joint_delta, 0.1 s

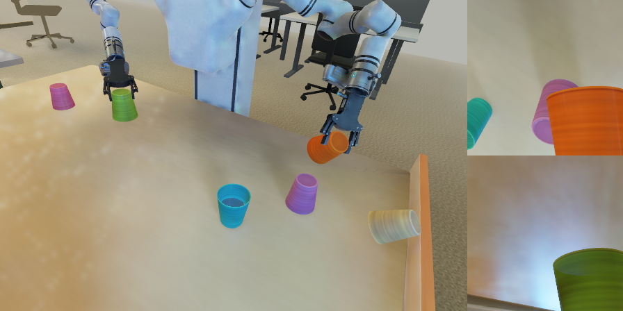R joints 26 68 -159 -116 -49 19 -77, 330 -52 155, 55 69 -47, -78 62 1, 59. L joints 28 -80 50 84 95 75 11, 221 572 166, 61 2 -79, -45 83 -33, 59. Camera 852 616 513, -73 -37 -58, -50 86 8

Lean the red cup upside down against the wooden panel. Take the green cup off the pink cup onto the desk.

R558529477520526497490489 L487513511486541483436490
